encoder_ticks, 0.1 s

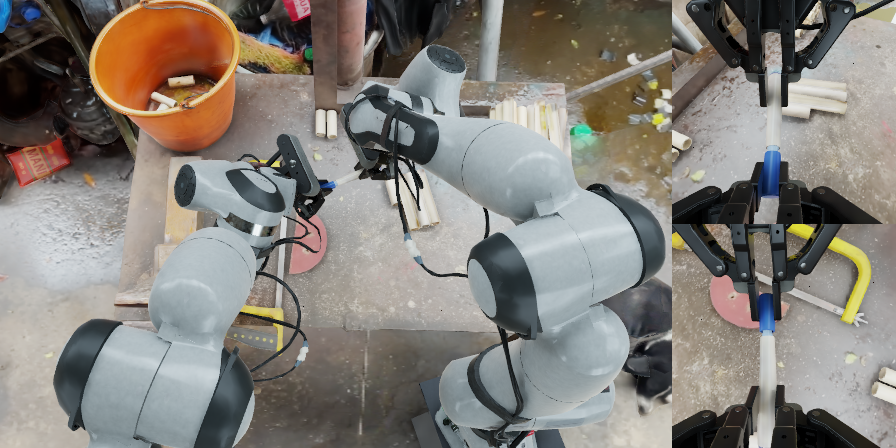R joints -17 7 18 -134 28 135 -116, 499 -222 141, -3 38 -93, 100 9 0, 18. L joints -58 22 23 -122 -87 144 119, 488 -135 136, 8 -68 -73, -99 -11 -1, 17. Camera 3 -8 1372, 31 -10 -95, -30 -95 0
1860,2128,2248,524,2370,3587,733,18,1388,2298,2311,665,1062,3686,3399,17

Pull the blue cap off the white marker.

1883,2122,2274,516,2392,3599,759,0,1376,2333,2293,716,1055,3694,3372,0
